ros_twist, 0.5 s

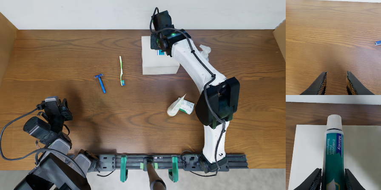R 545 -54 176, 63 2 -78, 4 -100 0, 26. L 265 395 109, 91 13 -39, 14 -99 0, 24. Camera 62 31 792, 32 0 -95, 0 -100 0

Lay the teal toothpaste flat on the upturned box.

right_twist: {linear: {x: 0.000, y: 0.001, z: -0.003}, angular: {x: 0.00, y: 0.00, z: 0.00}}
right_gripper: {position: 0.015}
left_twist: {linear: {x: 0.000, y: 0.000, z: 0.000}, angular: {x: 0.00, y: 0.00, z: 0.00}}
left_gripper: {position: 0.024}
